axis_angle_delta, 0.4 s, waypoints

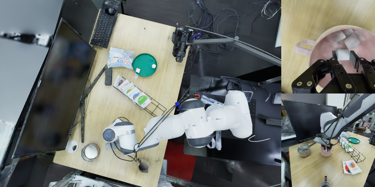R 676 193 55, 0 -1 -100, 96 27 0, 34. Camera 526 93 1406, 1 -13 -99, -99 -12 0

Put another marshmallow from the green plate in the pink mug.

position: -0.6 -1.9 14.0; rotation: 0.37 0.92 0.09 0.1; gripper: 4.3
